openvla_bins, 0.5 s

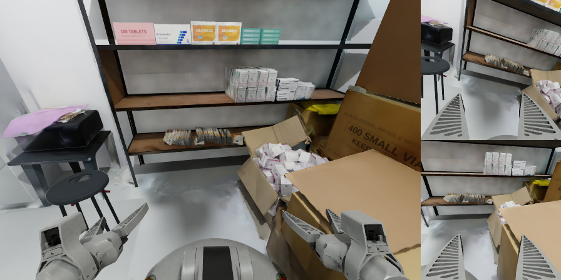R 283 218 499, -1 -10 99, 100 -4 1, 119. L -248 214 490, -3 -11 99, 95 -32 -1, 119. Base. Camera 387, 0 -87 -49

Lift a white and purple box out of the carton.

128 128 128 128 128 128 252 128 128 128 128 128 128 253 147 132 128
